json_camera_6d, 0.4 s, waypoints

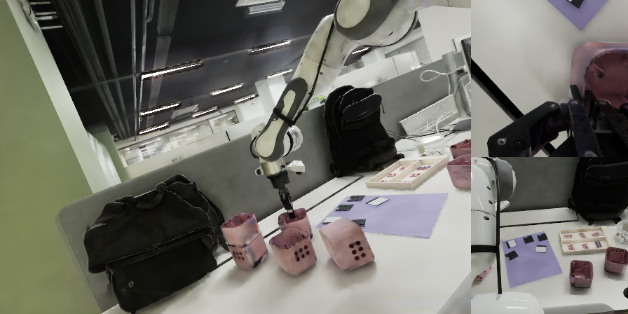R 208 210 853, 36 93 3, -21 11 -97, 4. Camera 399, -36 -93 -7
{"arm": {"position": [0.208, 0.210, 0.853], "rotation": [0.909, -0.342, -0.237, -0.212, 0.110, -0.971], "gripper": 0.004}}

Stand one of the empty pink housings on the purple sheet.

{"arm": {"position": [0.198, 0.145, 0.840], "rotation": [0.894, -0.334, -0.299, -0.272, 0.126, -0.954], "gripper": 0.000}}
